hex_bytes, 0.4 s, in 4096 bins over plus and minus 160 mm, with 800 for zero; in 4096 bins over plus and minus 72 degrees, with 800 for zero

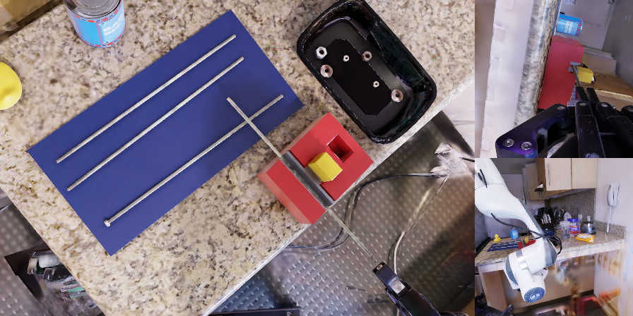R 347 662 -94, -68 0 73, -15 -98 -14, 6. Camera 708, 19 98 11, 98 -19 0

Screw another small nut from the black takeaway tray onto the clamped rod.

8027FC82D800800800FFF
